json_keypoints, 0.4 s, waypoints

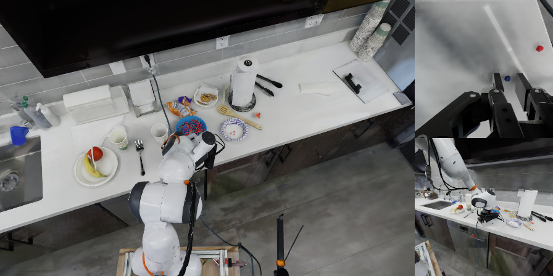R 515 -47 15, 8 33 -94, -98 22 0, 20. Camera -52 -147 1360, 47 -1 -88, -1 -100 0
{"arm": {"points": [505.7, -86.7, 127.5, 534.8, -51.7, 14.6, 495.3, -42.7, 14.5]}}

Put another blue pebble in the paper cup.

{"arm": {"points": [505.6, -85.3, 128.1, 524.5, -48.6, 15.0, 505.1, -43.9, 15.0]}}
